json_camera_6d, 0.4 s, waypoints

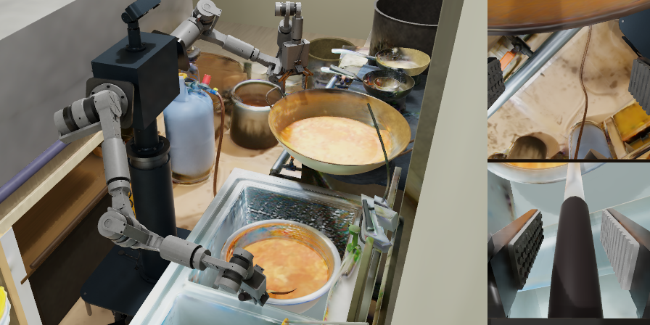R 17 362 1530, 6 48 88, 81 50 -32, 41. L 193 -282 2175, -1 82 57, -92 22 -33, 81. Camera 1196, 0 -83 -56
{"right": {"position": [0.017, 0.362, 1.530], "rotation": [0.589, -0.726, 0.355, 0.806, 0.497, -0.321], "gripper": 0.041}, "left": {"position": [0.193, -0.282, 2.175], "rotation": [0.399, 0.522, -0.754, -0.917, 0.222, -0.331], "gripper": 0.081}}

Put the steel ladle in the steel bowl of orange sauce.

{"right": {"position": [0.033, 0.331, 1.527], "rotation": [0.590, -0.725, 0.355, 0.806, 0.499, -0.320], "gripper": 0.048}, "left": {"position": [0.193, -0.281, 2.175], "rotation": [0.398, 0.522, -0.754, -0.917, 0.220, -0.331], "gripper": 0.081}}
